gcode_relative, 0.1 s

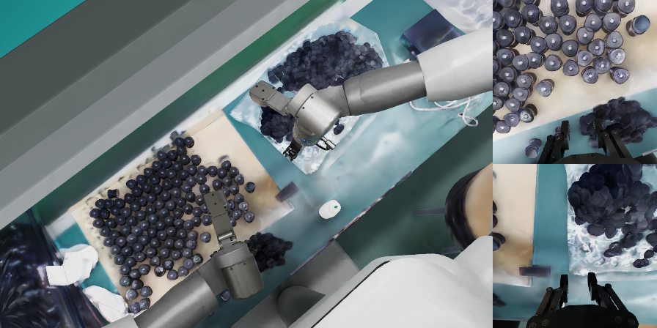R 317 -205 83, 0 -1 -100, 16 -99 1, 26. L 243 46 57, 19 -7 -98, -34 -94 0, 32. Camera 193 45 1054, 17 -14 -98, -64 -77 0

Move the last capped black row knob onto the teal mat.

T1 G91 G1 X0.1 Y-3.9 Z0.5 A0.0 B0.0 C0.0 S26.0
T2 G91 G1 X4.7 Y-10.0 Z0.7 A-0.4 B0.2 C1.9 S32.4
